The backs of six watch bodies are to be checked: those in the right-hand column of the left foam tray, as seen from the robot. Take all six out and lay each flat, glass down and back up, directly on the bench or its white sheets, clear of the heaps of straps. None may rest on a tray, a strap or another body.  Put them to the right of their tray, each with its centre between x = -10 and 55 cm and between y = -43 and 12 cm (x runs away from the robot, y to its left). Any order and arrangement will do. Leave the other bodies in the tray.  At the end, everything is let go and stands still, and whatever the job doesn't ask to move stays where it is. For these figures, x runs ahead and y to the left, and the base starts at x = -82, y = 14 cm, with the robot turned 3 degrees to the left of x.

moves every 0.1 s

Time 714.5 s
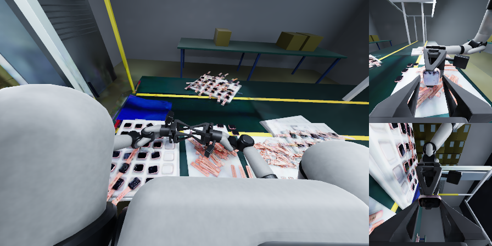C545 R515604341403499523501400500043e588600257 L518605340600500497497500400049e427557281

R504503500 L495501500
R508503500 L491500500
R510502505500500496490 L488500496500500504500
R511502509500500492490 L487501492500499508500
R508504510500500491490 L491499493501499507500
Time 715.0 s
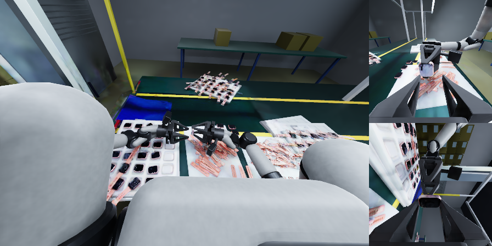C545 R517604343403503523497400500043e590599258 L514605338600505496496499400049e425554280

R508506510500501489490 L492500493501499509500
R508508512499501487490 L491502490500499513500
R508507513500500486490 L490500489500499514500
R506505513500500487490 L489498492501498513500
R507508513499501487490 L490499490501499512500
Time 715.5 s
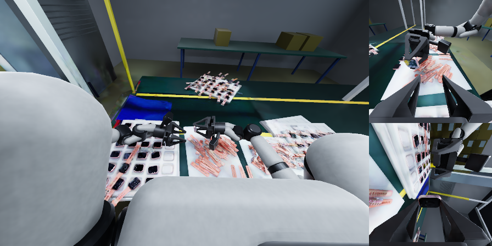C545 R520605349406524523475403500043e596593264 L511606333597526497498498400049e421542276

R508509513499501486490 L491501488500499512500
R506507510499500490490 L493500493501499509500
R506507510500500491490 L493499493501499509500
R506510511499500489490 L492501491500499510500
R507511513499500487490 L492500488500499511500
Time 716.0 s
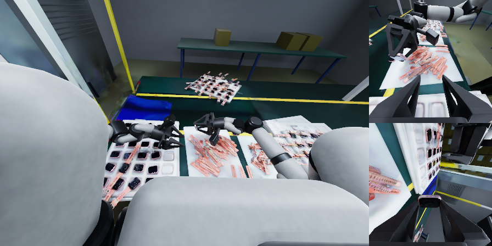C545 R522608353411539522460408501043e599588269 L508606327591540497498497400049e419533273

R507507513500501490490 L492499492501499510500
R506507512500501490490 L493499491501499509500
R506510512499501489490 L492501490501499510500
R507510514500501488490 L492501487501499511500
R506507514500501489490 L493500489501499510500
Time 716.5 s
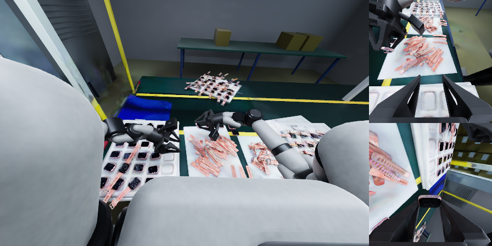C545 R525611359419554523445417501043e600583275 L505607321583556498500496400049e419525268

R505509513500500489490 L493499490501499510500
R505510514500500489490 L493500489501499510500
R505510514500500489490 L493500488501499510500
R504509513500500489490 L493500489501499510500
R505510512500500489490 L493500489501499510500
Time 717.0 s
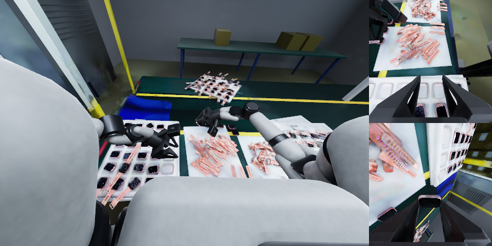C545 R528615366431569523430429502043e598578282 L501608314571571498501496400049e419519264

R505510513500500489490 L494500489501499510500
R505510513500500488490 L494501488501499510500
R504509512500500489490 L494501489501499510500
R503508512500500489490 L494501489501499510500
R504511512500500488490 L494501489501499510500
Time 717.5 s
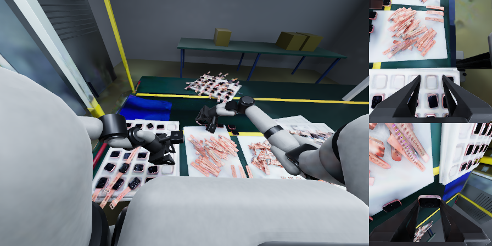C545 R530619372444580522418442503043e595573289 L498609307557582498503496400049e419515260

R503511513500500488490 L494501488501500510500
R503509511500500489490 L495501490501500510500
R503509511500499489490 L496501491501499510500
R504510511500499488490 L496502489501499511500
R504511512500500487490 L498502487501500511500e507492506
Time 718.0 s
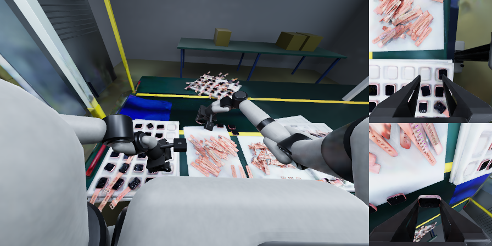C545 R532623377458588522410457503043e590570294 L495611302542591499505496400049e420513260

R502508509500500490490 L499501490501501508500e508491507
R502508509500500490490 L498500494502501509500
R504511510500500487490 L494503495502500512500
R503512510500500486490 L497504488500500512500
R500507506500499491490 L502502489500501507500
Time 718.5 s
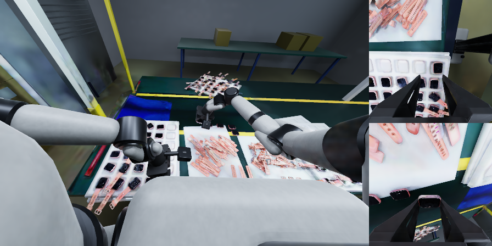C545 R533627382477595521403476504043e582566300 L492612296522598500506499400049e423512267

R501507506500499490490 L501504491500500508500e511498520
R504512507500500486490 L498507489500499512500e515501528
R502512507500500486490 L497506492501501513500
R499510506500499489490 L498507496501501510500
R501509505500500491490 L500510495500500507500
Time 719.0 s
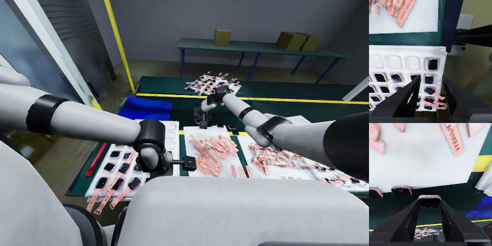C545 R534632385495598520400494503043e574563304 L491615291504600500506500400049e429514277

R501510503500500493490 L500512496499500506500
R501510501500500495490 L500511498499500503500e510505514
R501510500 L501510500e508499508
R500509500 L501508502
R500509500 L502506503
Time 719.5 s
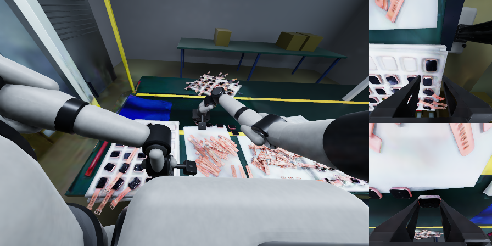C545 R534635386500598521400500503043e571562306 L491619290500600499506499400049e432517283

R501508500 L502506502
R500507500 L502507501
R501506500 L502508500
R501507499 L501508500
R501507499 L502507500e504499504
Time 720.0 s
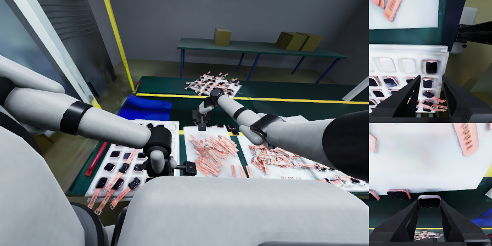C545 R534637386501598521400500502043e570562306 L491621290500600498506499400049e432519284

R501507499 L502506501e505499504
R501507500 L501505503
R501506500 L501505503
R501505500 L502506503
R500504501 L502505501
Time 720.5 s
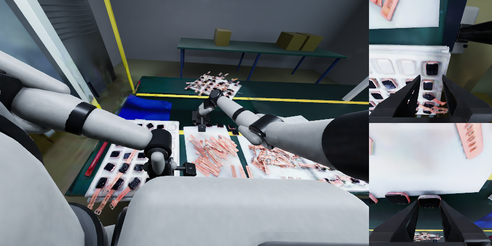C545 R534639386501598521400500502043e569562306 L491623290499600499506499400049e434519286

R501505500 L502506500
R501505500 L502507501
R501504500 L501506501
R501504500 L502504501
R501503500 L502502501
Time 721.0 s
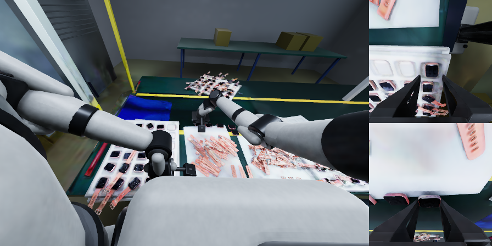C545 R534640386501598521400500502043e568562306 L491625290500600499506499400049e434520286

R501503500 L501502501
R501502500 L501502501
R502502500 L501502501
R501502500 L500502501
hold
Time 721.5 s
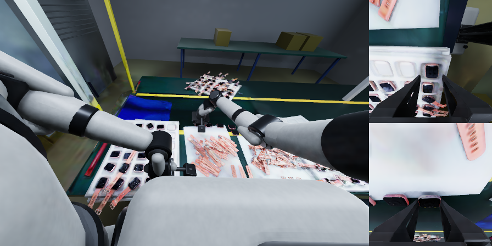C545 R534640385501598520400500503043e568563306 L491625290500600499507499400049e434521287

hold
hold
hold
R501501500500500500515 L500505500
R501501501500500500515 L500510500
R500501500500500500512 L500511499500499500500
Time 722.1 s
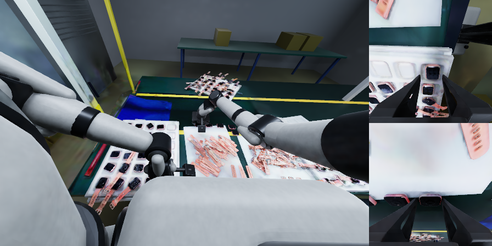C545 R535640386501598521400501503055e568563306 L491627291500600500507500400049e434522287

R499500499 L502509498
R499497499 L502507499
R500496500 L502506499
R500490500 L501505499500500500489
R501486500 L501503499500500500489
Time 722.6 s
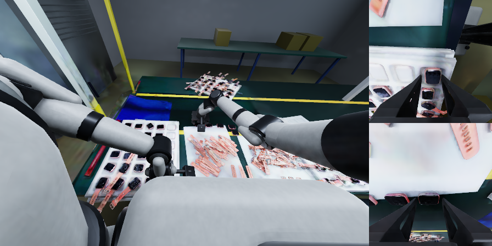C545 R534638385500598520400499504056e569563306 L491630291500600500508500400041e434525288

R501489501 L501502499500500500495
R502491499500499501500 L501502500e497507499
R501489497500499504500 L501503499e497508499
R502488496501499507500 L500504498
R503489494500499510500 L498504499
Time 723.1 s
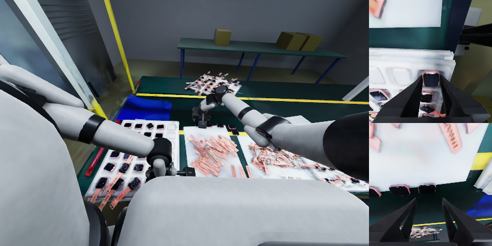C545 R533631385492597521400491503056e575563304 L492632290501600500508500400038e434527288

R503493491499500513500 L499503500
R502492491500500516500 L498503501
R501491491501500517500 L498503501500500501487
R502492489500500517500 L498503501500500501487
R502494487499499517500 L498502501500500501489e496507497
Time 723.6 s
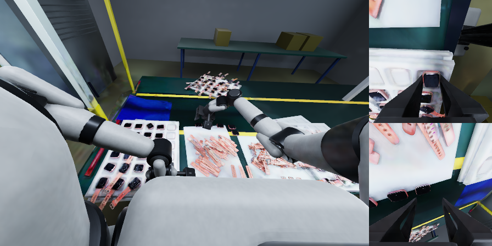C545 R533627381469592522406467503056e584568298 L492632289501600499508499400036e434528288

R501493487500499517500 L497502502500500501490e495507497
R500492488500500517500 L498496501500500500490
R499493487500500517500 L498491502
R500494486500499517500 L500487503501500497490
R499493485500499516500 L502484504500501493490
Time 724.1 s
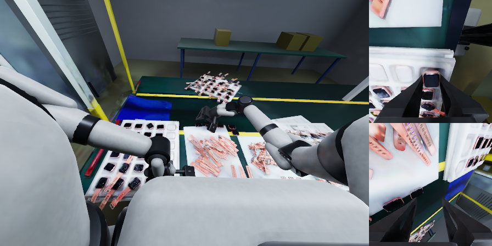C545 R532622375441577523421439503056e591574291 L492629291504600500507500400036e431526285

R500495489500499511500 L502487504500500493490
R499495489500499509500 L501489505500500492490
R499493489500499510500 L505488506500501488490
R499492487500500512500 L504486509501500488490
R501496490500500507500 L501490507501500493490
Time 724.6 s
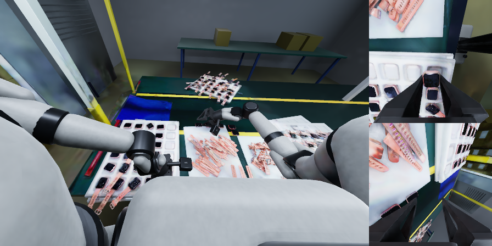C545 R532619370428566523433426503056e594578285 L493624295520598501507500400036e427517276

R500497490500499507500 L503492506500501493490
R499493489501499509500 L506491507499501490490
R499491487501500510500 L505490512501500489490
R499495487500499508500 L502492512501500492490
R499496488500499508500 L502493512500500492490
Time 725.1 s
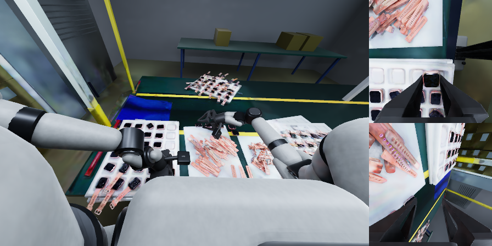C545 R532617366420555523444417502056e596582280 L496620297537593500505498400036e425513270

R499493488500500509500 L504492514500500491490
R499493486500499509500 L503492516501500491490
R500495486500499509500 L504493513501500491490
R500496490500500505500 L502496507500500494490
R498496490500500505500 L502497507499500494490
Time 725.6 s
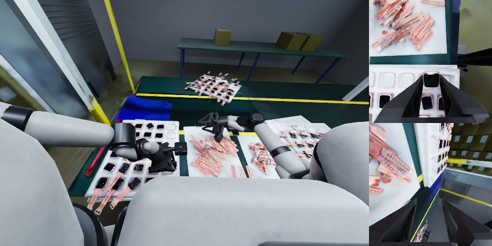C545 R531614360414545523455411502056e598585274 L499617303550587501505498400036e423513267

R498495489501499507500 L505496510500501492490e501500501
R499494487500499509500 L505495514500500491490
R499495486500500508500 L505494513500501492490
R499495489500499506500 L506495508499501493490
R499495489500499506500 L506496508499501493490
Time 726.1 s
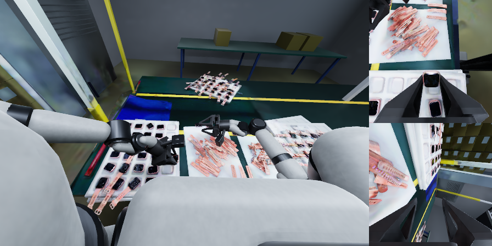C545 R530612355409534524465406502056e598589269 L500614309561579501503499400036e423514267

R499494488501500508500 L507496510499500492490
R498493486501500509500 L507495513500500491490
R498497485500499508500 L508495511499501490490
R499496489500499506500 L506497508499501493490
R498494489500499507500 L506497509500501493490
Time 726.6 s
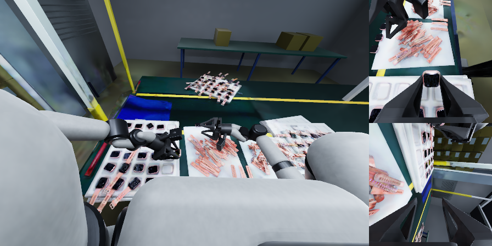C545 R530609350406523524477403501056e597592264 L503612315571570501503499400036e423517269

R497493488501499508500 L508495510500501491490
R497494486501499509500 L508495512499501490490
R497495486500500508500 L508496511499501490490
R497496489500499506500e501503491 L507497508499501493490
R497495490501499506500 L507497508499501493490
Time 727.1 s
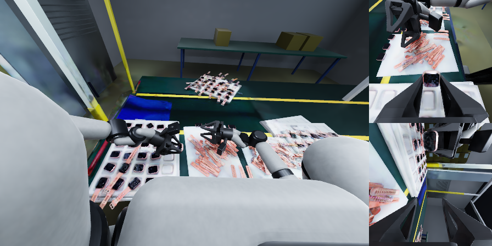C545 R529607345403510524490401501056e596595259 L506610320580560500502498400036e422521272

R496495489501500505500 L508495511500501490490
R494495486500500506500 L508496513500501489490
R496497487500500506500 L508498510499501490490
R495496490500500505500 L508497510499501490490
R493495492501499503500 L508496510500501490490
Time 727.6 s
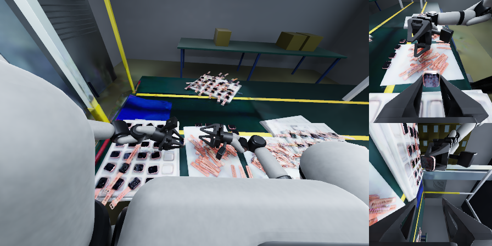C545 R526606339403503524497400501056e595597254 L508608327589545500501499400036e423528276

R492496493 L507497509500501491490
R492496494501500502500 L507497507499502491490
R492497494 L506497506499502492490
R492499496 L505498506500501493490
R493500498 L506497505500501493490
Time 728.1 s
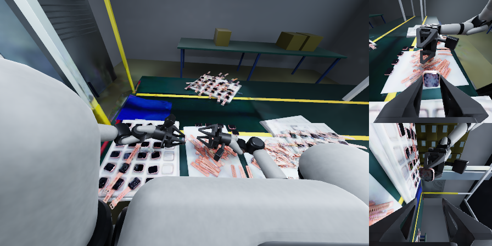C545 R524604338403501524499400500056e594598252 L510607330594533499499499400036e424534279

R494499499 L505497506500501492490
R494500499 L505497505500501493490e500516502
R494500499 L504499504499501494490
R494500499 L504499502499501494490
R495499499 L504499503499501495490
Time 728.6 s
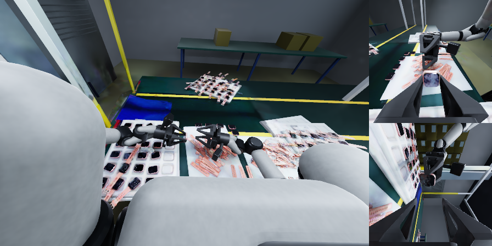C545 R522605338403501524500400500056e593598252 L512607333597523498499499400036e424540280

R494499498 L504498504500501494490
R493499498e494505500 L504496505501501492490
R493500499e493505500 L504498504500501491490
R494500499 L504499504499501492490
R495500498 L504498504500501492490
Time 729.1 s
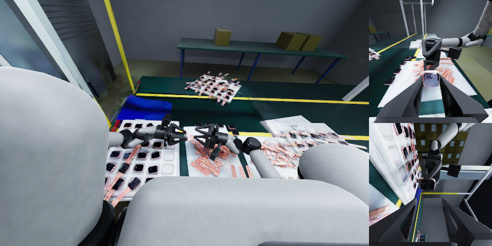C545 R520604338403500525500400500056e591599252 L513606335599511498498499400036e425546281

R496501498 L504497504500500494490
R494500498 L504498503500501493490
R493500498 L504497504500501490490
R494500498 L503498503500501493490
R496500498 L503500499
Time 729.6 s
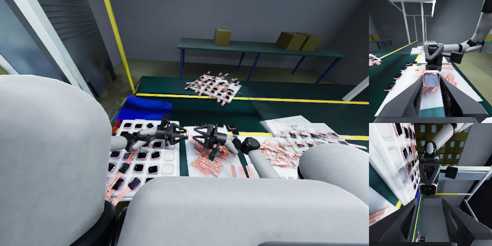C545 R519604338403500524500400500056e590600252 L514605336600501497497499400036e427552282

R497500499 L501498500
R497500498 L501498500
R498500498 L501498501
R498500499 L501499501
hold
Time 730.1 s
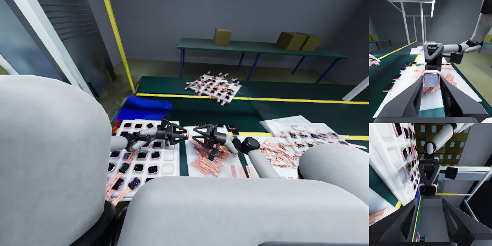C545 R518604338403500524500400500056e590600252 L514605336600500496496499400036e427552282

hold
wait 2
R494502499
R488504498
R490502498
R490502499
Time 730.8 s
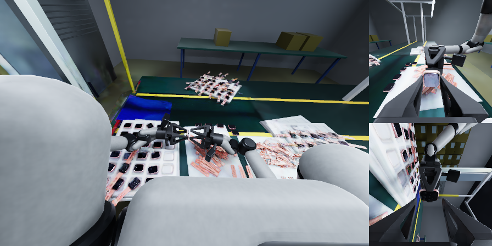C545 R515605337403501523499400500056e589601252 L514605336600500496496499400036e427552282

R488503499
R491502499
R495501500
R495501501
R495501500
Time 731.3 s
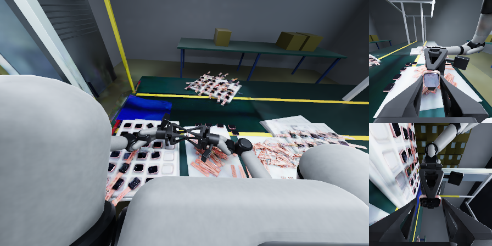C545 R511606337403501523499400500056e586602252 L514605336600500496496499400036e427552282

R498501500
hold
R499501500
R500501500499500501477
R500501500499500501477
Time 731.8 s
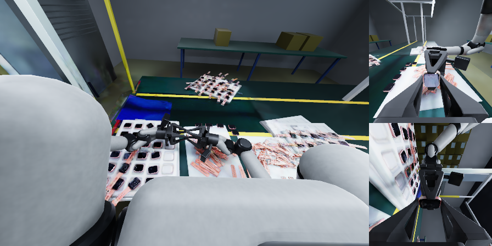C545 R510605337403501523499400500045e586602252 L514605336600500496496499400036e427552282

R501501500500500501487
R501500500500500501491
R500501500500500501491
R501500501500500501491
L500500500500499500515
L500500500500500500515
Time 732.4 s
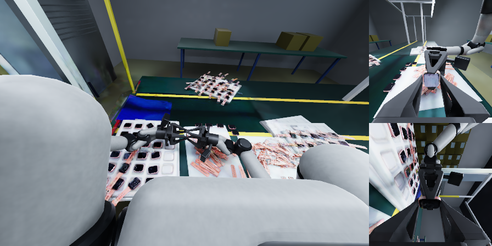C545 R510605337403500523500400500043e586602252 L514605336600500496496499400043e427552282

L499501500500500500512
R500502500
R504502500 L495500500
R508501500 L491500500
R511502504500500495490 L488501500
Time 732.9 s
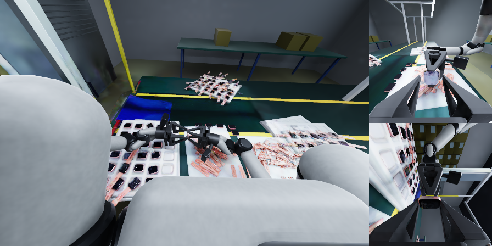C545 R511605337403499524501400499043e586602252 L513604336600499496496499400049e427552282

R512504508499500491490 L486501500
R509503508500500492490 L489503500
R509503509501500490490 L488504500
R509506510500500485490 L487504499
R509505510500500486490 L487504500
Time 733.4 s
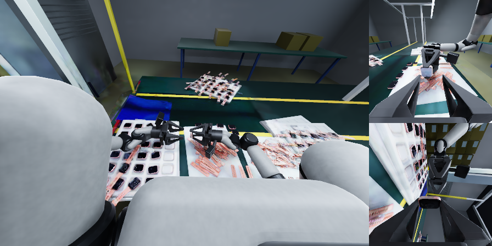C545 R516607340404515523485401501043e592598256 L508604337600499496496500400049e426551281

R508504510500500487490 L487504500
R507505510500500486490 L487503499
R507506510500499486490 L486503500
R507504511501499486490 L486504500
R507506511500500486490 L487504499
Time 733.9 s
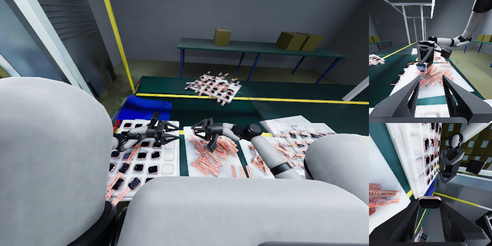C545 R519609346410538523461408501043e598592262 L503604337600499496496500400049e424550279

R509508512500500486490 L487504499
R505506507500500491490 L491504499
R505506508500500491490 L492503499
R506508509499500488490 L491503499
R508510511499500486490 L488503500
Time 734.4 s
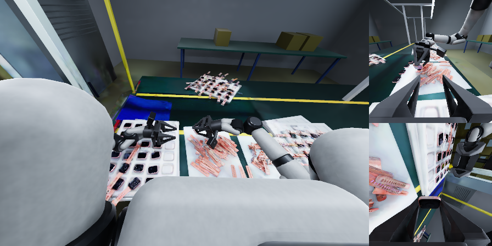C545 R522613351419554522445417501043e600587268 L499604337600499496496500400049e424550279

R507504510500500491490 L490503500
R506506508500500491490 L492503499
R506510509500500488490 L492503499
R507511512500500486490 L491503499
R507506511500501490490 L492504500
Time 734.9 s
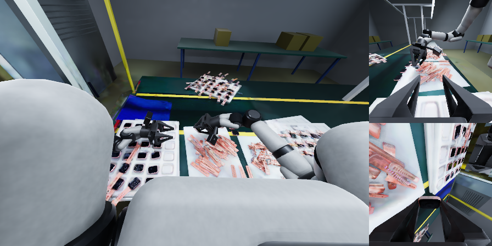C545 R525616355430568522431428502043e601582274 L496604337600499496496500400049e423550278

R506506510500501491490 L494504499
R505509510500500489490 L494503499
R506510512500500486490 L493503499
R504505510501500490490 L494503500
R504505510501500490490 L496503499
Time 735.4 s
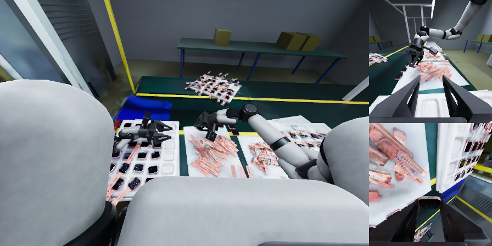C545 R527619360442578522420440502043e600579279 L495604337600499496496500400049e423550278

R506510511500500488490 L497503499
R507511513500500486490 L497503499
R504505509501500491490 L498503499
R503506508501500490490 L498503499
R505510509500500487490 L498503499
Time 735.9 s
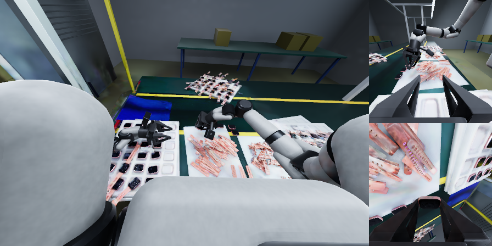C545 R529623363455587521411454502043e598576284 L494604337600499496496500400049e423550278

R506510512500501486490 L498502500
R506508513501501486490
R505510512501500484490
R504510509500500486490
R503508509500500486490
